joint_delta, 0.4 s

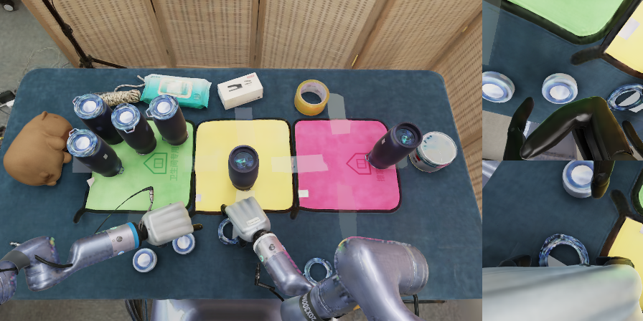R joints 84 -103 -11 -94 -18 70 -19, 348 7 34, -22 40 -89, 88 47 -1, 79, tips -11 84 132, -20 148 143, -27 81 91, -40 84 74, -56 80 64. L joints -37 -79 -18 -82 137 28 -9, 327 140 50, -32 -17 -93, 46 -89 0, 79, tips 21 79 134, 33 145 144, 34 79 85, 49 83 74, 61 81 59. Camera 229 -18 865, 35 1 -94, 3 -100 0

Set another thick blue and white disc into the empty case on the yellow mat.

R500500500500500500500507t500500500i500499500 L505490513509512516503500t500500500i500500500
